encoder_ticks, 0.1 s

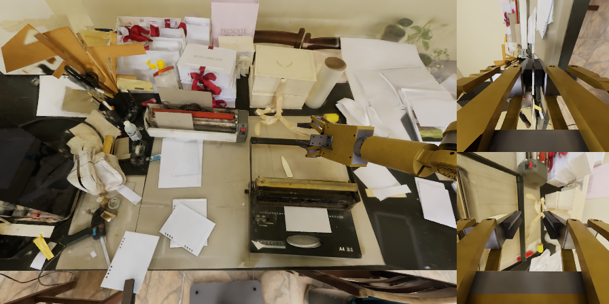R joints -16 56 31 -94 44 89 -27, 631 -222 206, 64 13 -76, 77 -7 64, 43. L joints 103 84 -1 -83 87 111 -17, 248 273 70, 97 11 -20, -20 -1 -98, 3. Camera 306 34 703, 47 -5 -88, -4 -100 4
1872,2687,2403,981,2545,3061,1743,43,3225,3009,2042,1107,3033,3308,1859,3

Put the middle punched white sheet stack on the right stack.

1872,2687,2403,981,2545,3061,1743,45,3246,2970,2046,978,3075,3315,1941,0
